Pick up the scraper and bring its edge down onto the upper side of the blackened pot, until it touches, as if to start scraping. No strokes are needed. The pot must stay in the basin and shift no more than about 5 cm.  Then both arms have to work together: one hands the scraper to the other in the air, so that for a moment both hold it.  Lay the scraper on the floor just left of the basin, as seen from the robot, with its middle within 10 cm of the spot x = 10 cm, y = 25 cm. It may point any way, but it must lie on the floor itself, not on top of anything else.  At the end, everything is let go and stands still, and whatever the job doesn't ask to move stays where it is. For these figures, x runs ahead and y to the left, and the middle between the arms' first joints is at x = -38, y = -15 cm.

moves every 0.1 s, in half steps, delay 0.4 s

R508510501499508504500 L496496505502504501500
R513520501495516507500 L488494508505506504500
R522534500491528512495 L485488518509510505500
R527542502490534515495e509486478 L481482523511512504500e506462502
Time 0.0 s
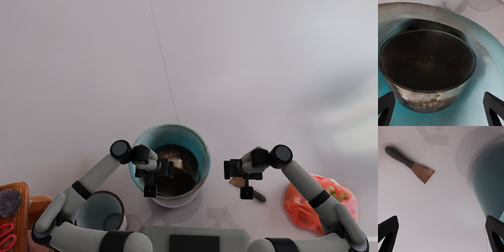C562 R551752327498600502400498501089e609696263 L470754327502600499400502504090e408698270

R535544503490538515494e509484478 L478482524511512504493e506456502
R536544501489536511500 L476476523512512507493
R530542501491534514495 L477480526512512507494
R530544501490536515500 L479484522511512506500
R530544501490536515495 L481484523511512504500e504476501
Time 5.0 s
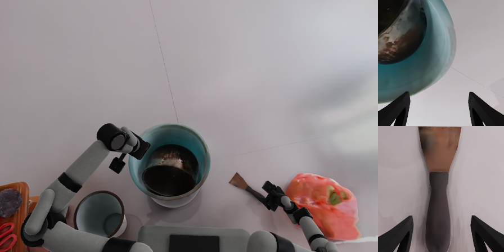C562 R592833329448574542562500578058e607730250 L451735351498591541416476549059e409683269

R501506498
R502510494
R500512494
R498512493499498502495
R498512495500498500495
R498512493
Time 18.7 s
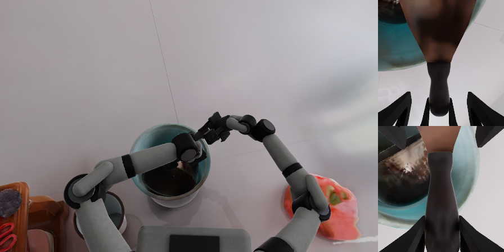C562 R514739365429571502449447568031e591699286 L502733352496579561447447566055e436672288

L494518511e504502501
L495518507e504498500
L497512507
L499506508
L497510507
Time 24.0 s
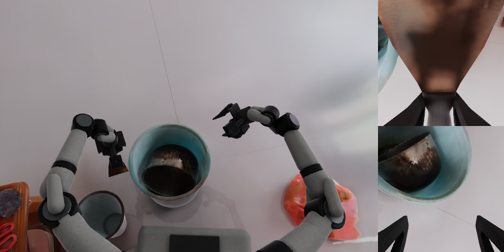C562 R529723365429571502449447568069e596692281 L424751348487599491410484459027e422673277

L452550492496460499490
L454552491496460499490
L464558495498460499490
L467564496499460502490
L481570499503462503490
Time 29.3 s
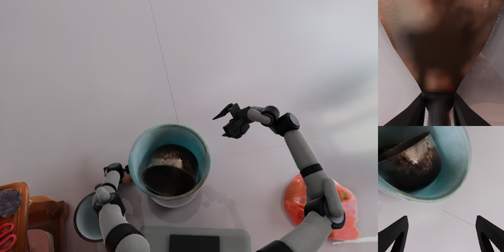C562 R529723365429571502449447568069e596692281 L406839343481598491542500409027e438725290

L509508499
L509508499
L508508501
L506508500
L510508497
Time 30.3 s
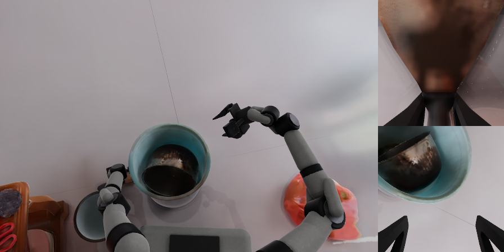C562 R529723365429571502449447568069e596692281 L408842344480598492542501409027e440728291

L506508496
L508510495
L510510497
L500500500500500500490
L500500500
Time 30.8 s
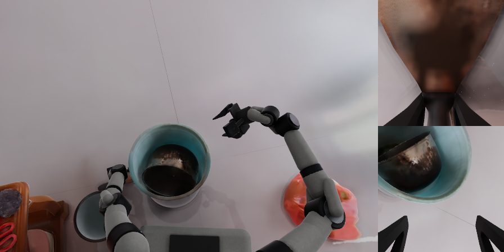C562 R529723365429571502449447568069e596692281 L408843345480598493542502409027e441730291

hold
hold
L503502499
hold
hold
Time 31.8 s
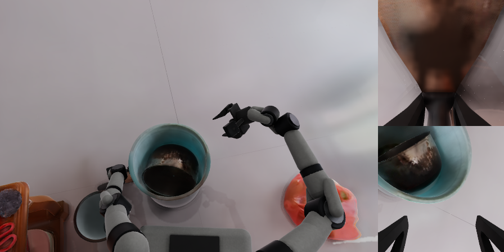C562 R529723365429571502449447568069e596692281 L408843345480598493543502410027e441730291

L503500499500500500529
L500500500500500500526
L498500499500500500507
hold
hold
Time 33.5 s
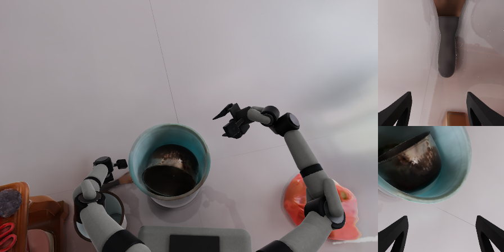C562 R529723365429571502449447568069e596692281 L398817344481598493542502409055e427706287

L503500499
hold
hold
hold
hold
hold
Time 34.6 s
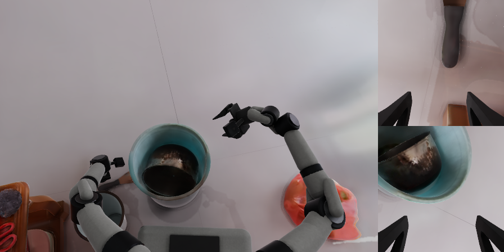C562 R529723365429571502449447568069e596692281 L397815344480598493543502410055e426704286

hold
hold
hold
hold
hold
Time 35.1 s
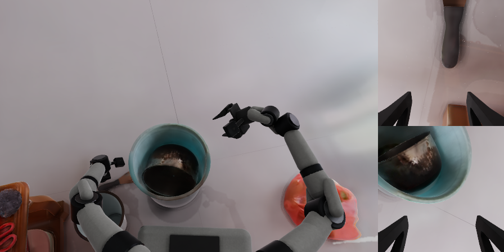C562 R529723365429571502449447568069e596692281 L397815344480598493543502410055e426704286

done
